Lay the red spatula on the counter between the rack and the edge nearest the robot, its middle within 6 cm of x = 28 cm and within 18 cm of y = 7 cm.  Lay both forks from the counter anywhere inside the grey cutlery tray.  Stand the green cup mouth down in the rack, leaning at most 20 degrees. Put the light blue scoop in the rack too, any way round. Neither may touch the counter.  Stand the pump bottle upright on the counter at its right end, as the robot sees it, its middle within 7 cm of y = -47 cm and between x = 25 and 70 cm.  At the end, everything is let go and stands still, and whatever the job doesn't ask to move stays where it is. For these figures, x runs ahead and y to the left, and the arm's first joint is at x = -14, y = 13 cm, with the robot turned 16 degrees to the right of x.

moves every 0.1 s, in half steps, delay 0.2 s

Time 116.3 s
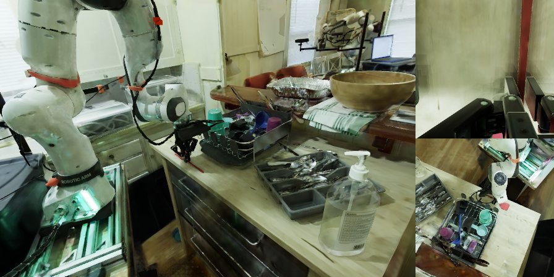C525 R463620457500600500420500440011e433459407

R499498498500500500518
R499498498500500500518
R499498498500500500518
R499498498500500500509
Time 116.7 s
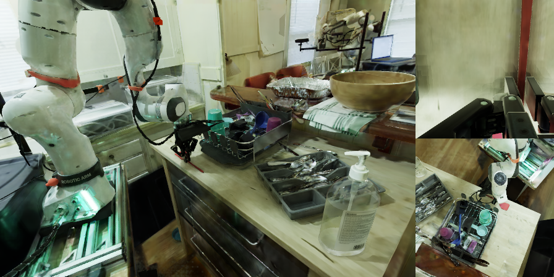C525 R463620457500600500420500440015e433460407

hold
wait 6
R492458493
R485418487
R480382478497498499540
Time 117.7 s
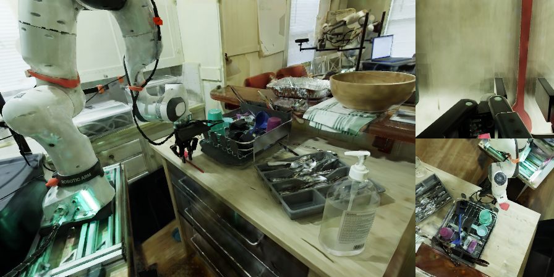C525 R463620458500600500420500440029e431459406

R476362461494498496540
R474356448490496494539
R469354442488496495530e188458550
R465344448490494494521e182486535
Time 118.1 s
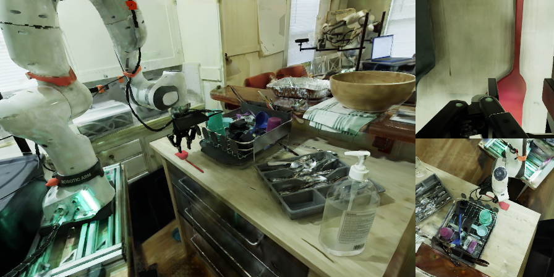C525 R462606460497600505419500442045e417452403

R466332459494494492512e194510509
R473366478497494490500
R480414487500494491500
R483460493500496496500
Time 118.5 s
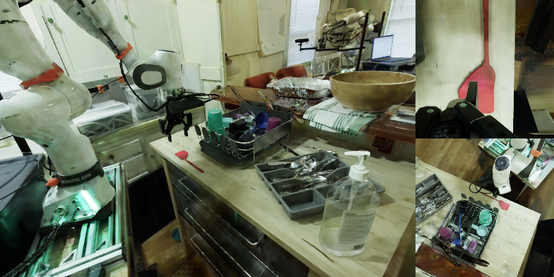C525 R459588453497600500419497442071e384447408

R483488497
R486498503504498504500
R486500507505498506500
R488498508505498506500
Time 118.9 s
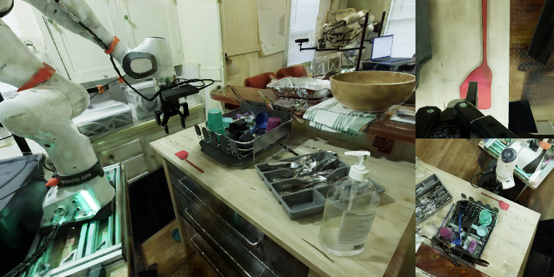C525 R458580451503600498419501441071e368450407

R491498509
R495498507
R498498505
R500498504
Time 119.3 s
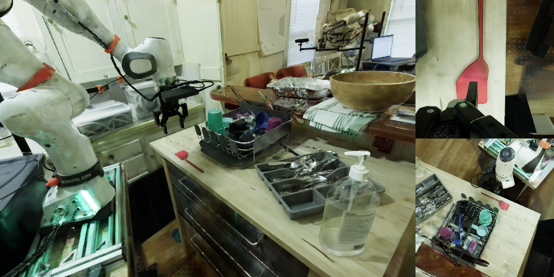C525 R456580451500600500420500440071e368449407

hold
hold
hold
hold
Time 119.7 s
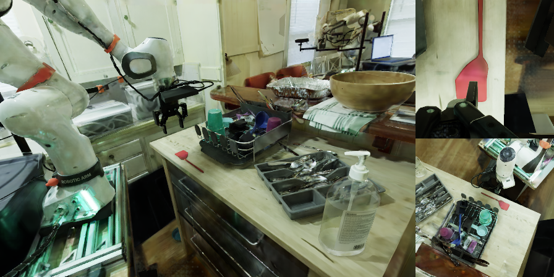C525 R456580452500600500420500440071e368449407

hold
hold
hold
hold
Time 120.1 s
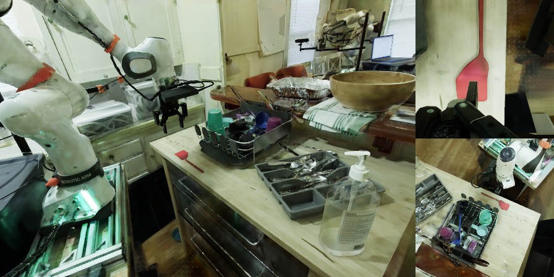C525 R456580452500600500420500440071e368449407

hold
hold
hold
hold
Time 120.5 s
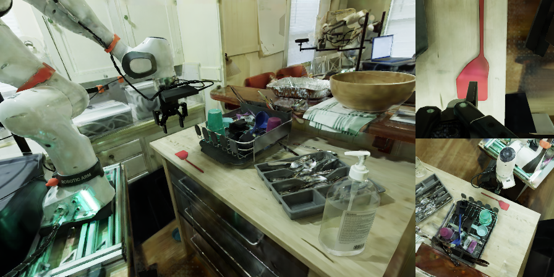C525 R456580452500600500420500440071e368449407

hold
hold
hold
hold
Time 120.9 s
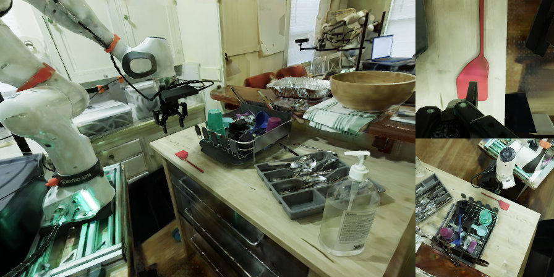C525 R456580452500600500420500440071e368449407

done
